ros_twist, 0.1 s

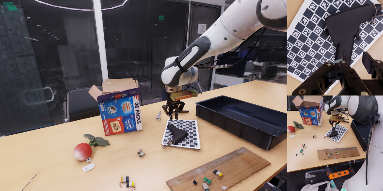R 657 -23 113, -6 -4 -100, 16 99 -4, 33. Camera 106 480 506, 83 -46 -32, -49 -87 -2

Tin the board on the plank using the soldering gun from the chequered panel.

twist: {linear: {x: 0.000, y: 0.000, z: 0.000}, angular: {x: 0.00, y: 0.00, z: 0.00}}
gripper: {position: 0.034}
